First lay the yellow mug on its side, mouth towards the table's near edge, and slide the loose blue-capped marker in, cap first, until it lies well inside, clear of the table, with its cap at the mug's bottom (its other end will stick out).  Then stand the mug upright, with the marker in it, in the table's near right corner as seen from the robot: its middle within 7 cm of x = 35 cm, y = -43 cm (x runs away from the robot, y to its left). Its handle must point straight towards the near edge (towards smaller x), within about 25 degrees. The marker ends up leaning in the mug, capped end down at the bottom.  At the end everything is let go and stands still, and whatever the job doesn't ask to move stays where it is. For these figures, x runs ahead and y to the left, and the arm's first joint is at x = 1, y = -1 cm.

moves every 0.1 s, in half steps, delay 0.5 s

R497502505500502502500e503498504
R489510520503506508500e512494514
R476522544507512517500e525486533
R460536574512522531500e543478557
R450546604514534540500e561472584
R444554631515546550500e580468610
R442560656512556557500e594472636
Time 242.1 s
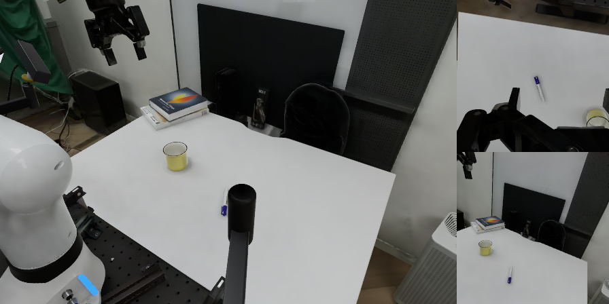C538 R447569414521595479412528539084e399491314

R445570676509568561500e605480657
R453580691503578564500e610494676
R466592701497588565500e612512688
R485608706491596562500e607534695
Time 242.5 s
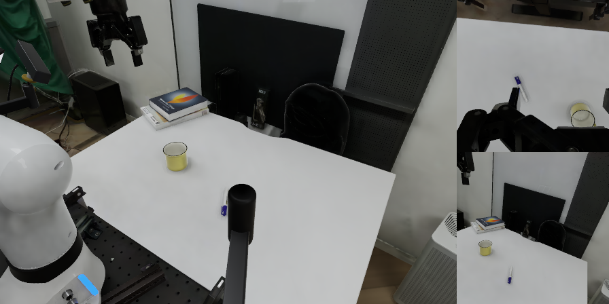C538 R440575424502599485415510551084e404489322

R507626705484604559500e599556698
R531648698478608556500e591578697
R551668683473610550500e582598690
R570688662468610545500e570614680
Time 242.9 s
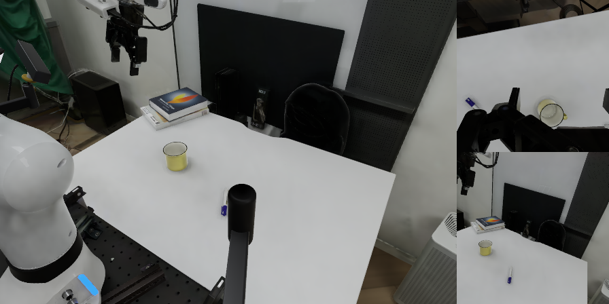C538 R432586449467594497440481578084e417488342

R585704639463610538500e558628665
R593714612462606532500e546636649
R595716585462600528500e535640630
R595710559463592522500e526638611
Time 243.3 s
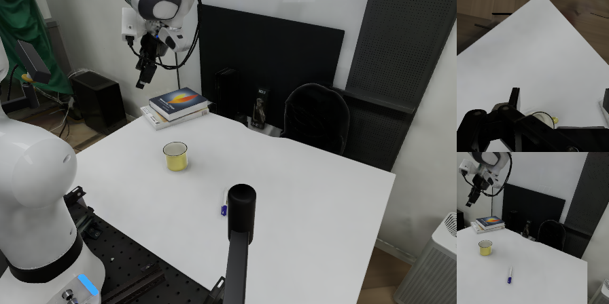C538 R434608476443581516497478597084e431496368

R592696537466584517500e517632592
R584672522469574512500e509620574
R573642514475562508500e504602556
R556606510480550505500e498578541
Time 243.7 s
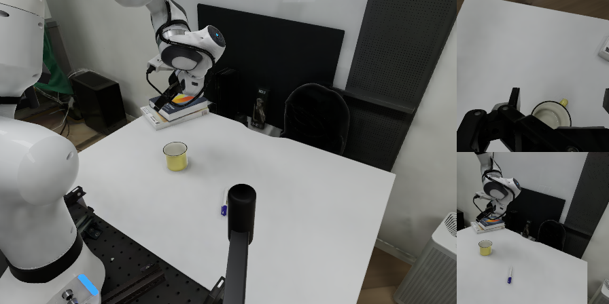C538 R447641491443575534551500586084e439513390

R538566513488534504500e496552527
R523528517494522501500e492528515
R515504518498512500500
R509492519498508500500
